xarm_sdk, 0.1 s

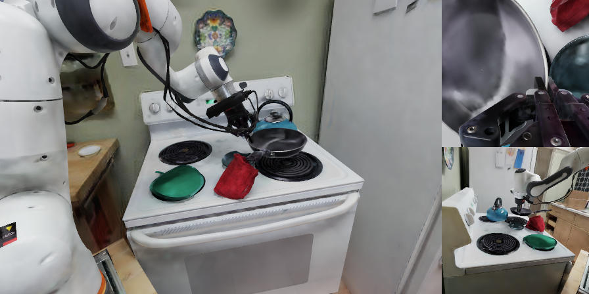R 615 106 107, 18 -41 -90, -48 76 -44, 7. Camera 73 -405 443, 56 71 -43, 76 -65 -9
arm.set_servo_cartesian([615.2, 106.2, 107.3, -153.7, -3.3, -149.5])
arm.set_gripper_position(66)

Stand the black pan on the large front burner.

arm.set_servo_cartesian([656.3, 67.3, 74.9, -153.1, -3.6, -153.1])
arm.set_gripper_position(4)
